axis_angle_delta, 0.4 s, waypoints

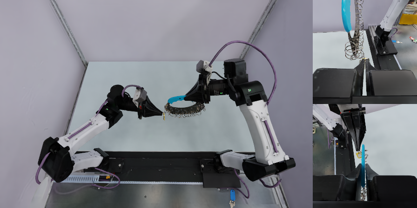R 196 -102 395, 12 94 -31, 97 -17 -15, 7. L 176 8 300, -12 -99 -1, -99 12 4, 2. Camera -184 8 967, 52 2 -86, 1 -100 -1

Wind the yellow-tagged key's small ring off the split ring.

right position: -0.2 -0.2 0.0; rotation: 0.40 -0.30 0.86 0.6; gripper: 0.0
left position: 0.4 0.8 0.8; rotation: -1.00 0.03 0.02 3.4; gripper: 0.0
